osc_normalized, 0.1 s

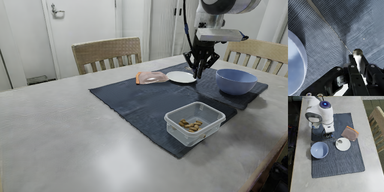R 542 -66 76, 0 1 -100, 59 81 0, 14. Camera 186 514 314, 67 -59 -46, -64 -77 5

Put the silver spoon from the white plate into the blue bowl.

[0.000, -0.002, 0.000, 0.000, 0.000, 0.000, 0.99]
